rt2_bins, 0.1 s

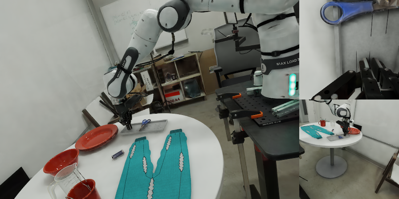R 712 -210 18, 0 1 -100, 25 97 1, 12. Camera 346 679 439, 21 -93 -30, -95 -11 -30

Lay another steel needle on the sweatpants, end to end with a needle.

0 128 128 128 128 128 128 223
